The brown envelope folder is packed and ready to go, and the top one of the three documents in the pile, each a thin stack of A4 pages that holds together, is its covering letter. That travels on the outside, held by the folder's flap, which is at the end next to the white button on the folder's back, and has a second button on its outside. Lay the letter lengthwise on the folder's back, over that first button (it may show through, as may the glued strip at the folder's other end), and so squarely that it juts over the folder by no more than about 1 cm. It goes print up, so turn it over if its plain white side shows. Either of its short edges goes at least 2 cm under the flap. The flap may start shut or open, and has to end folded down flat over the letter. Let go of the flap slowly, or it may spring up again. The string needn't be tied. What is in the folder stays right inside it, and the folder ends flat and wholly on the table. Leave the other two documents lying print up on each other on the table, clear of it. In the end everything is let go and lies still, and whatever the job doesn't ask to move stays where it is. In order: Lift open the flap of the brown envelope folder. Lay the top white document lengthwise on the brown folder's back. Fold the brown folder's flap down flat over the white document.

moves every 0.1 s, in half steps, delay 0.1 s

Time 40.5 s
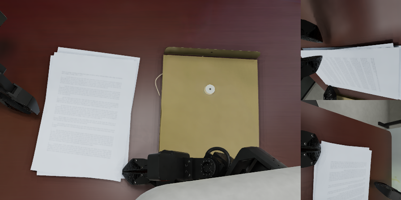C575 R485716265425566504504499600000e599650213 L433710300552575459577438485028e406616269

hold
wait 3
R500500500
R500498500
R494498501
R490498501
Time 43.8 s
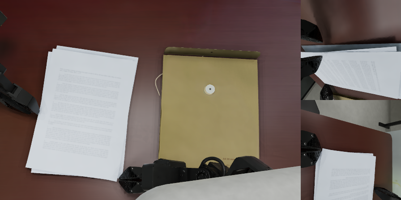C575 R483716260426567504505500600000e598651210 L433710300552575459577438485028e406616269

hold
hold
hold
hold
hold
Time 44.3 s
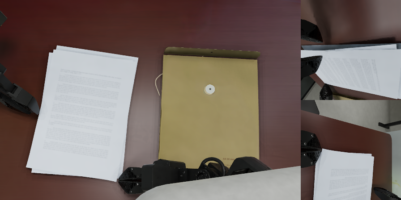C575 R483716260426567504505500600000e598651210 L433710300552575459577438485028e406616269

hold
hold
hold
hold
hold
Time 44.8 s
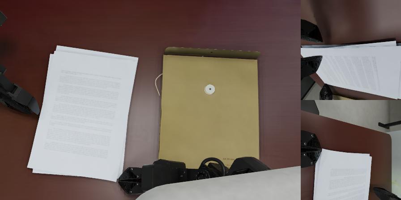C575 R483716260426567504504500600000e598651210 L433710300552575459577438485028e406616269

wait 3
R494500501
R488500501
R488500501
R486500499
R484500502
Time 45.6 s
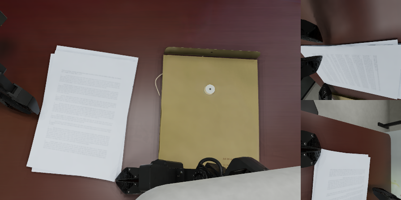C575 R481716260425567504505500600000e597651210 L433710300552575459577438485028e406616269

R488500501
R494500503
hold
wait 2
R512480501
R526460499
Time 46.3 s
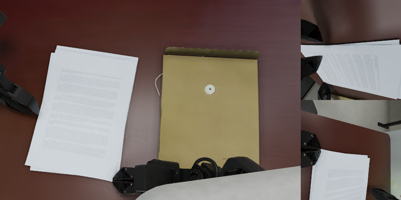C575 R479716260425567503505500600000e596652211 L433710300552575459577438485028e406616269

R520468500534470499514
R504488498566440498508
R505506491576428495511
R508508495576428493506
R508508499576430493511
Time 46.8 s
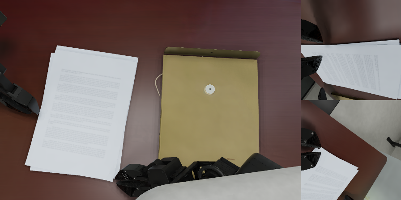C575 R482710260425566504471462588008e605647219 L433710300552575459577438485028e406616269

R504504502578430495509
R506506501578430495512
R504504502578430495509
R496508504544460496506
R488508503510490499500
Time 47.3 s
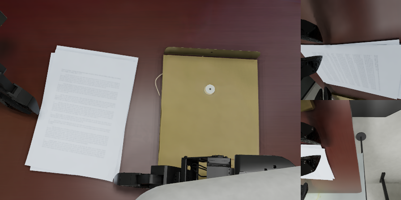C575 R483711260426567504433426506024e609640234 L433710300552575459577438485028e406616269

R486508497
R487508495
R485508495
R489506495
R492506497
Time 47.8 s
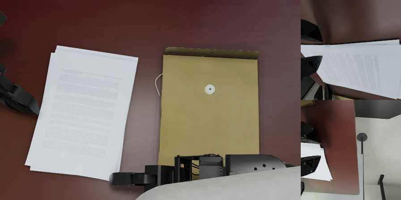C575 R480713261426567504433426502025e606640236 L433710300552575459577438485028e406616269

R494508497
R496504496
R497502494
R499502494
R499502494
R499502494
R499502494
R500500496
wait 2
R498500496499502488500
R497500494498506476500
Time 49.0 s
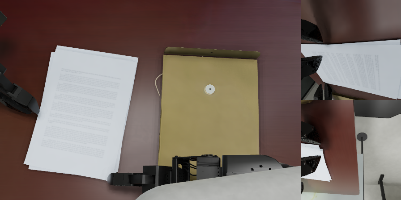C575 R479714261427568504432427503025e605641236 L433710300552575459577438485028e406616269

R495500492497508472500
R493498493497506472500
R493502493497504486500
R496508496
R500508502
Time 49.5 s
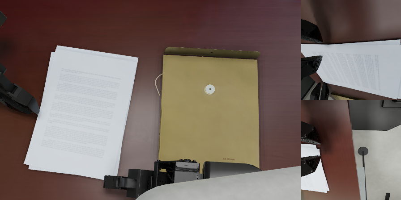C575 R478715259441581506420441508025e599644237 L433710300552575459577438485028e406616269

R504506504
R504506502
R504506502
R504506502
R506506501
R506506501
R506506501
R506506501
R506506501
R506506501
R506506501
R506506501
R506506501
R502502502
R500498500
R494500501
R488500503
R486500505
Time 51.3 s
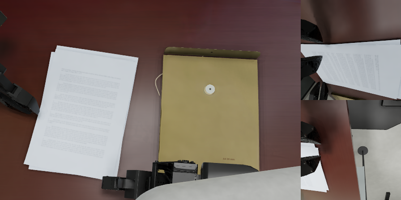C575 R477715259441581505420441508025e598645237 L433710300552575459577438485028e406616269

R488500505
R488498505
R488496505
R489496507
R487494507
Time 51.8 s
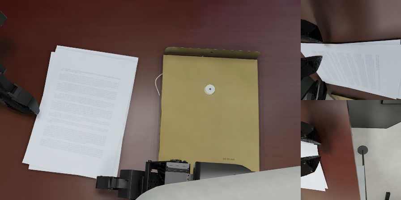C575 R474715259441581505419441508025e595646238 L433710300552575459577438485028e406616269

R491496507
R495496507
R499498506
R499496506
R499496506
R498496504
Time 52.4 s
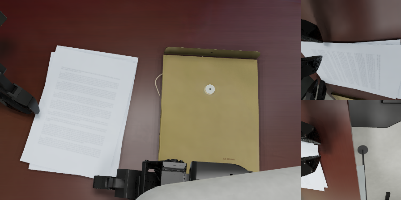C575 R472715259442581505419441508025e593646238 L433710300552575459577438485028e406616269

R498498502
R500498502
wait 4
R494500501
R490500501
R486500501
R486502501
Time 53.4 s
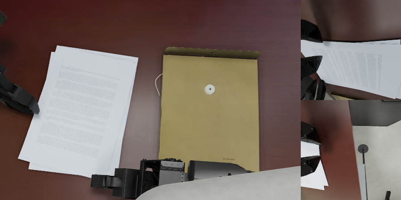C575 R471714260441581506420441508025e593646238 L433710300552575459577438485028e406616269

R498500500 L496500504500502500500
R510500499 L493502509502504498500
R524488522502502504494 L489502513504506500500
R530476545503504508494 L489502511504508500500
R522482540503504506495 L495500507
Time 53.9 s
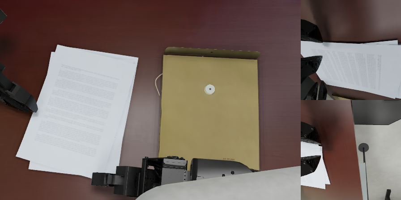C575 R472712262439579506421439509023e594646238 L432710302551575458576438481028e407615270

R518492544503504506491 L495502507502504500500e503488510
R519496552501506508493 L491502509504504500500e503488512
R523500552500506504495 L487502507
R518502544501504506493 L492500503
R516504545503504508494
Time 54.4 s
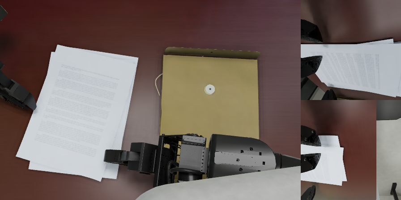C575 R477710273434575510426434511013e599643240 L431711303550576458575438478028e407614272

R521508548502506504500
R513504529
R510506523500502502492
R508508521500502504493
R510510523
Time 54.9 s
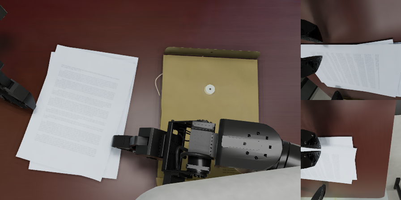C575 R479711282431572513430430513001e600641241 L431710303550576458575438478028e407614272

R508508517500500502500
R506506516
R505506512500502502500
R503502512
R503504510
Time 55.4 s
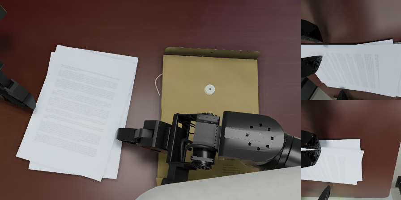C575 R481712286430570514431429514000e601641242 L431710303550576458575438478028e407614272

R505506510500500502500
R501502508
R503502506 Le503492508
Le503492508
L494500501
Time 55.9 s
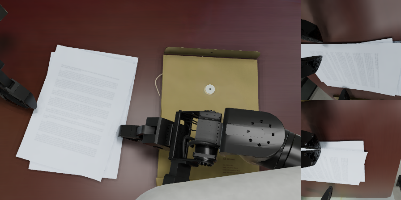C575 R482713288429569514432428514000e601640243 L431710303551575458575437478028e407613272

hold
hold
hold
hold
hold
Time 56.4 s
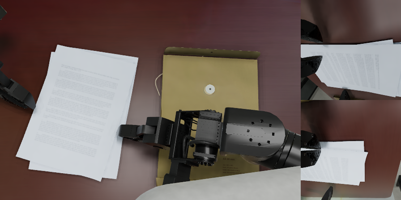C575 R482713288429569514432428514000e601640243 L430710303550576458575438478028e407613272

hold
R498504498 L502508500
R496508498 L504514500500502500500
R498510498 L508514497
R498512496 L508512497
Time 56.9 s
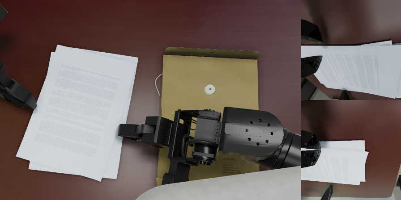C575 R481713288429569514432428514000e600641243 L431712304550576458575438477028e408613273

R499510494 L504510498
R499510492 L502510498
R499512492 L500510500
R499512494 L502512500
R499508494 L502508498
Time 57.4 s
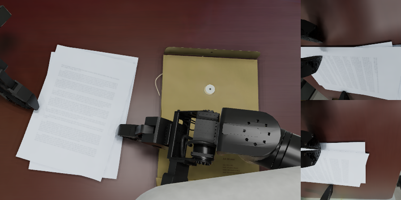C575 R481715288429569514432428514000e599641243 L431714304550576458575438477028e410615273

R501506494 L502506496
R499504494 L502506496
R499504494 L502506496
R501504494 L502506496
R501504494 L502506496
R501504494 L502506496
R502504496 L502506496
R502504496 L502506496
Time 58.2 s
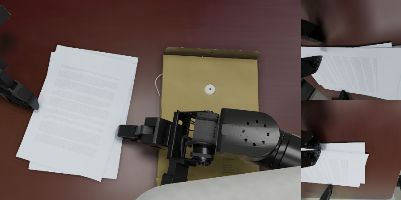C575 R481716288429569514432428514000e599641243 L431714304551576458575438478028e410615273

R502502498 L502506496
R502502498 L502506496
L502506496
L502506496
L502506496
L502506496
L504502496
L504500496
L512500495
L515500492
L517500492
L514500495
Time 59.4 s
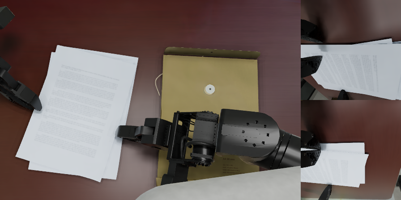C575 R481716288429569514432428514000e599641243 L433714303550576458575438477028e409615273

L508492497
L506486497498500496500
L508464497495500488500
L510448497494500484500
L508442497496500484500
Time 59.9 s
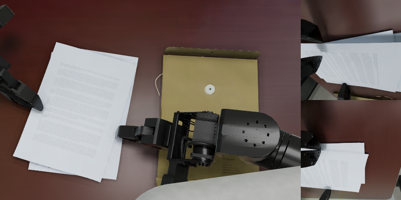C575 R481716288429569514432428514000e599641243 L435709302554572456572434479029e408613273

L512442497496502484500
L518444494494502484500
L522448494494500484500
L525458492497500486500
L531462489497500486500
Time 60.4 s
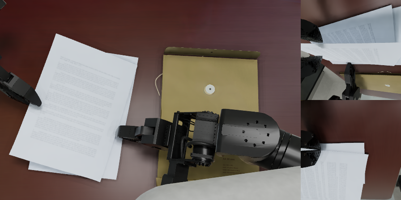C575 R481716288429569514432428514000e599641243 L439695301563562453562423481029e404608272

L537466488497500486500
L537472490497500488500e496486502
L522486494497500494471e501488506
L502498498498502500471
L498500498500500500480
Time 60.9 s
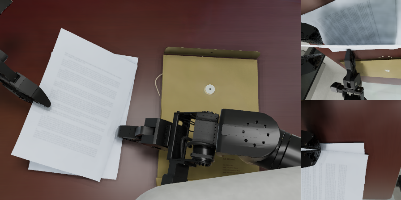C575 R481716288429569514432428514000e599641243 L447689299568555452555418483011e402606271

hold
L504498500
L504498500
L504498500
L504498500
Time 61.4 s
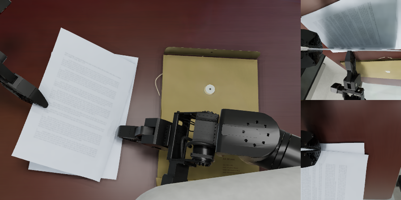C575 R481716288429569514432428514000e599641243 L446689299568555452555418483002e402606271

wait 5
R510492499 L502494500
R518484496 L502490500
R532462495 L500486502
R538442494 L494488503
R532436501 L494492501
R495434515503508514514 L498494500
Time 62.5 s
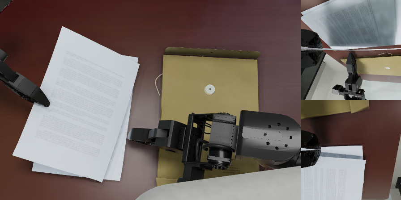C575 R490711285431571513431430514000e606639240 L448686299569554452553417484002e401604271

R460428526502514522506 L500494500
R446426525500514524500 L500494502e499484506
R449424531501514526500 L500496502e501484508
R453420535501516526500 L496500498
R461426534500516524500 L498500496
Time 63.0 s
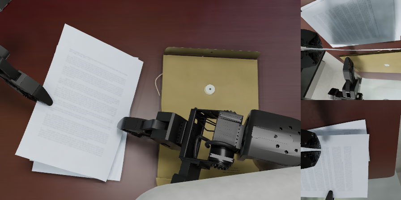C575 R483697290423560521444420522003e607639237 L450684299569554452553417484002e401602271

R465422534501516526500 L516498496
R472422539501518526500 L534494497500498500499
R475428537500516522500 L536494495
R482426538500516522505 L540500494500496498499
R486420544501520526505 L552500493500494498499
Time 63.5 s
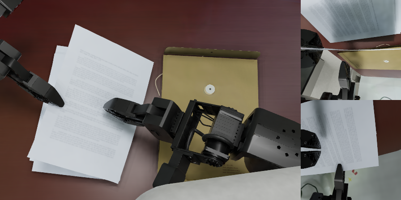C575 R477683298418547532462413531003e605642233 L458682297571553453552416485002e401603271

R490430539500518522505 L543502492
R495434537500516522500 L548504493500496496499e507502505
R502428544500520524500 L558508492500494496499e507504505
R506436540500518520500 L543514492500496500499
R510436539500518520500 L547512491500496498499
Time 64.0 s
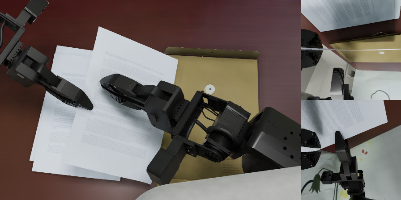C575 R478670307417534545483409538006e604645229 L473681295575549456549414488002e402605271

R519434546498522522500 L559514490500494496499
R518440540500520520500 L553514491500494496499
R524444540500520520500 L551516489498496496499
R532442545498522520500 L557518490500494496499
R532448541498520518500 L551518491e508510503
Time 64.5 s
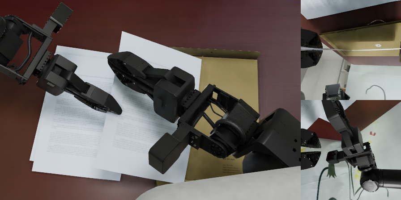C575 R483660316422524558503409542006e602647225 L488683293580544460545411492002e404610271

R536450539500520518506 L549518489500496498499e511510505
R546452542498524520506 L557522488498496498499
R542456538500522518500 L551522485498496498499
R547460534500520516500 L551524485500496498499
R558462537498524518500 L557524484500494496499
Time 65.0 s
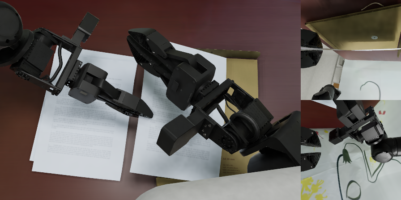C575 R493652325431517570522413543011e602648220 L504685292584540464541409495002e408614272

R556466535498522516500 L553522485
R557472531497522514500 L547528485498496498499
R567470532497524514500 L553530489500494496499
R565472528499522514500 L547534485498496498499
R567476526499524514505 L525522488e515526492
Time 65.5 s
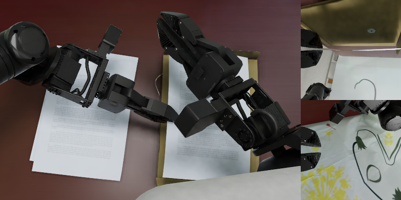C575 R508649332443514581540419542011e601649214 L519690289588535469537407498002e412620271

R573484523497526514505 L502514496e505514493
R572482521497524514500 L494510503
R576486517497522512500 L494510501
R578488515497524510500 L494510501
R580492514497526510500 L494508501
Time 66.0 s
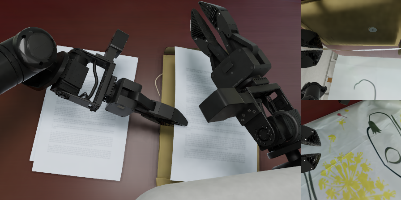C575 R523649335457513589554425537015e600650207 L521691288588535469536407499002e414623270

R549488509501516508500 L496506498
R551490505499514506500 L498504500
R567494504497520508500
R575496505499522508500
R549492503501514506500
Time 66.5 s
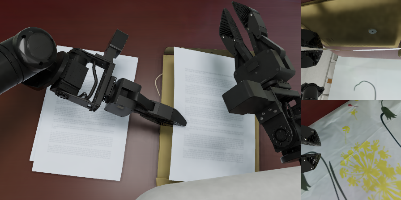C575 R539651336471516594564430532015e600650201 L520692288588536469537407498002e414623270

R542492502501514506505
R542492502501514506505
R540494500500512504500
R536490501500510504500
R530488501502510504500
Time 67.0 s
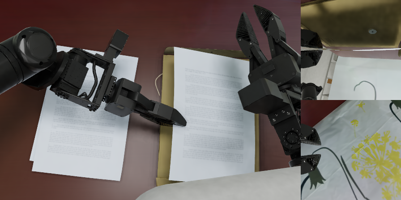C575 R549654336480519596569433527019e599650196 L520692288588536469537407498002e414623271

R526488503502508502500
R520488504502506502500
R518486504502506502500
R518488502502506502500
R518488502502506504500
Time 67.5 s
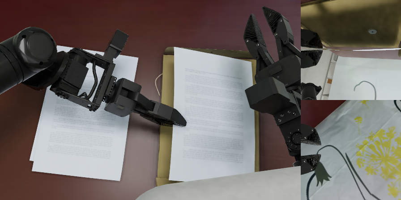C575 R553655335483520597571434525020e599650195 L520692288588536469537407498002e414623271

R520488504502506504500
R517484504504506502500
R513482505504504502500
R508484503
R506486503
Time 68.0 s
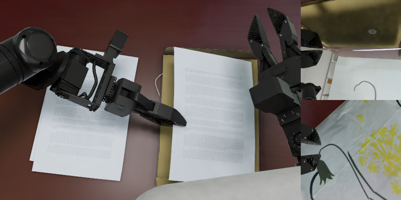C575 R555655335485520597572435524020e598650194 L520692288588536469537407498002e414623271

R506486503
R507484505
R506488503
R502492504
R502494502
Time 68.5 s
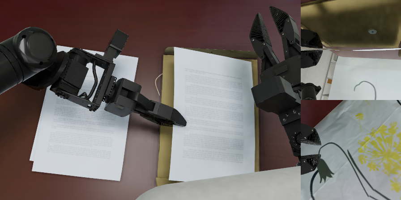C575 R556654335486519597572435523020e598650194 L520692288588536469537407498002e414623271

R500496502
hold
hold
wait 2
L502512498
L504526498502502498499
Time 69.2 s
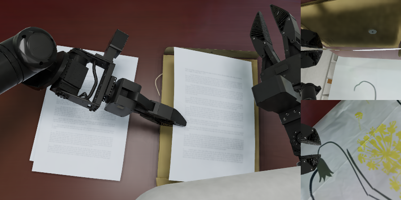C575 R556653335486518597573435523020e598650194 L520692288588536469537407498002e414623271

L504526498
L502522500
L500512502500500500529
L502504500500500500529
L502500500500500500523
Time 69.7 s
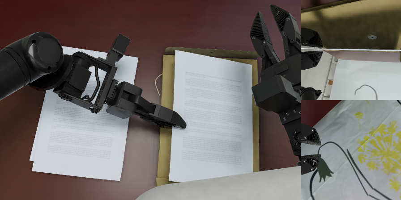C575 R556653335486518597573435523020e598650194 L520697288588536468537407497006e417625271

L500500500500498500509
hold
hold
hold
hold
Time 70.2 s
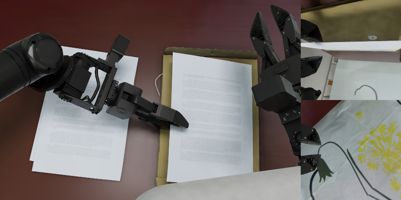C575 R556653335486518597573435523020e598650194 L520698288588536468537407497029e416625270

L498516504505490512500
L497536506508482523500
L492542501510482525500
L494542499512482525500
L496534498514482525500
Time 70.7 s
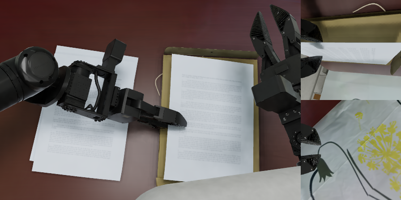C575 R556653335486518597573435523020e598650194 L520704290584550480550414496029e411625266

L498528496514482525500
L486510497507490513500
L473498495
L462500504e482494484
L464502503e484494483
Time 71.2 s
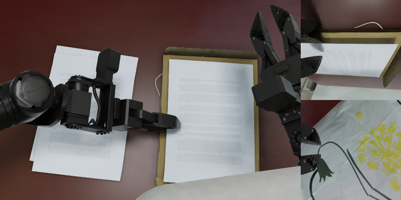C575 R556653335486518597573435523020e598650194 L515710290577564494564423495029e405624260

L468502503
L474502504
L476488502
L476472502
L484478504
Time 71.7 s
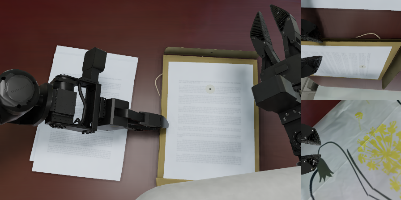C575 R556653335486518597573435523020e598650194 L509708291577564494564423496029e401622258

L494494503
hold
hold
L495498529500498500500
L491496557500494500500
L490494579502492500500
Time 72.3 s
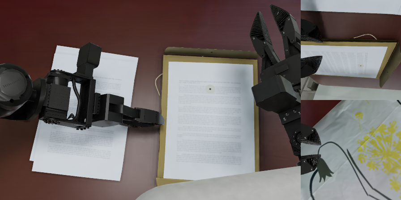C575 R556653335486518597573435523020e598650194 L506707294577564495564423496029e401620258

L495496551
L495498553500494500500
L494498561500494500500
L489496577502492500500
L495496551500494500500
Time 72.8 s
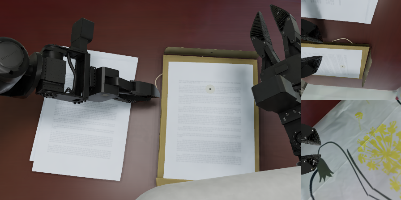C575 R556653335486518597573435523020e598650194 L504706310577564499564423500029e405621263

L495498551500494500500e521512514
L494500563500494500500e530514521
L492500579500492500500
L497500553
L501500552502494500500
